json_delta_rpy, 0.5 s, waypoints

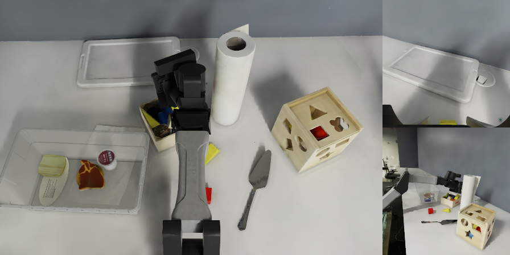R 670 42 104, 86 37 -35, 40 -91 1, 56. Camera 142 -8 780, 51 0 -86, -2 -100 -1

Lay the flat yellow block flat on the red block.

{"arm": {"position": {"x": 7.4, "y": 2.3, "z": -29.0}, "rotation": {"roll": 0.9, "pitch": 2.1, "yaw": 0.6}}}
